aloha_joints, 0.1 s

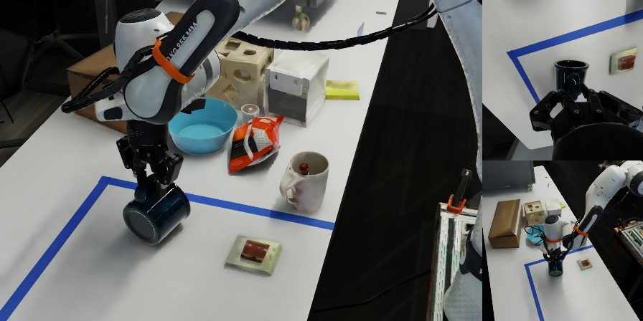R joints -21 37 8 -108 -2 144 -87, 611 -137 114, 0 8 -100, -96 28 2, 38. Camera 170 766 920, 23 -77 -60, -96 -28 0
[-0.372, 0.640, 0.137, -1.886, -0.039, 2.514, -1.517, 0.45]

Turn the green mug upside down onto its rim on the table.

[-0.128, 0.626, -0.051, -1.875, -0.270, 2.465, -1.221, 0.45]
